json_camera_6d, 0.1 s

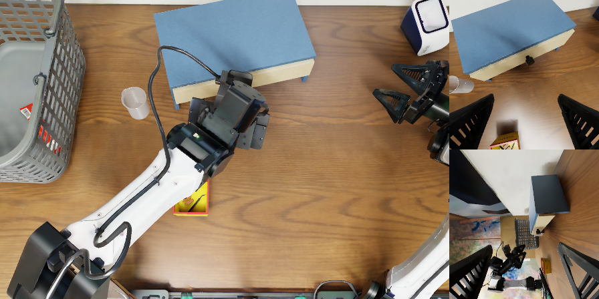R 339 -140 829, -84 -51 19, 0 36 93, 96. L 14 -69 791, 14 -35 93, 97 22 -7, 96. Camera 898, 0 -33 -94
{"right": {"position": [0.339, -0.140, 0.829], "rotation": [0.544, -0.784, 0.300, -0.001, 0.356, 0.934], "gripper": 0.096}, "left": {"position": [0.014, -0.069, 0.791], "rotation": [0.182, -0.910, -0.373, 0.973, 0.222, -0.067], "gripper": 0.096}}

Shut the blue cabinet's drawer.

{"done": true}
